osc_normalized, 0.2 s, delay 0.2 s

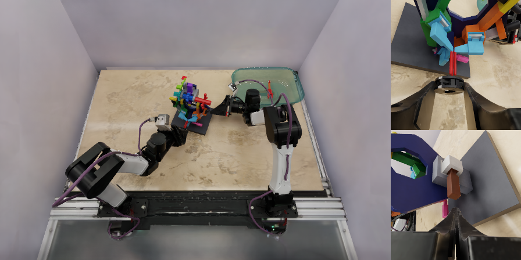R 439 -73 71, 26 96 -13, 52 -25 -82, 0. L 316 71 92, 88 -42 -24, -26 -83 49, 39. Camera -155 12 954, 48 0 -87, 0 -100 0

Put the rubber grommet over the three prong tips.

[0.000, 0.000, 0.000, 0.000, 0.000, 0.000, 1.00, 0.015, -0.006, 0.004, 0.000, 0.000, 0.000, 1.00]
